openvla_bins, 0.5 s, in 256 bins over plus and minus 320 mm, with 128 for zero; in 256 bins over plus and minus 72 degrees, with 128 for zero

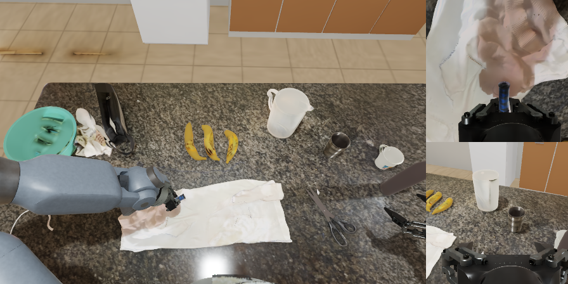R 493 155 659, -29 -38 88, 94 -30 18, 103. L -124 201 877, 19 31 93, -50 -79 36, 19. Camera 889, 0 -49 -87

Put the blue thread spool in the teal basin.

128 128 128 128 128 128 255 128 124 121 128 128 128 5
